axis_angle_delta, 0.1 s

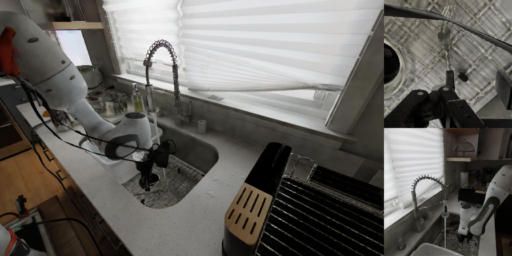R 436 -26 -110, -3 0 -100, -72 -70 3, 42. Camera 206 -496 479, 64 56 -52, 65 -76 -2

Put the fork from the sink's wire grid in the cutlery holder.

position: 1.3 0.8 -1.2; rotation: 0.86 0.17 0.47 3.0; gripper: 4.2
